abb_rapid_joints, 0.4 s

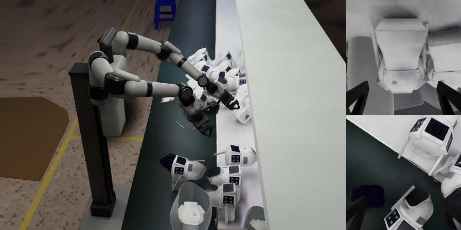R joints -89 58 -82 -94 83 49 -12, 474 -213 299, 35 24 -91, 57 -82 0, 89. L joints -61 29 -73 -65 -71 0 -50, 638 245 161, 64 39 -66, -50 87 3, 84. Camera 477 -1533 1278, -9 82 -56, 99 11 0
T_ROB_R: MoveAbsJ [-88.6,57.9,-81.8,-93.7,83.2,48.9,-12.4], vmax, fine, tool0;
T_ROB_R: g_MoveTo 88.8;
T_ROB_L: MoveAbsJ [-61.3,29.3,-73.4,-65.4,-71.2,0.2,-50.4], vmax, fine, tool0;
T_ROB_L: g_MoveTo 84.3;

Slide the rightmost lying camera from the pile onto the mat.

T_ROB_R: MoveAbsJ [-88.9,57.9,-82.0,-94.0,82.0,49.1,-12.5], vmax, fine, tool0;
T_ROB_R: g_MoveTo 89.9;
T_ROB_L: MoveAbsJ [-60.5,27.5,-72.5,-62.8,-72.6,-0.2,-49.2], vmax, fine, tool0;
T_ROB_L: g_MoveTo 84.0;
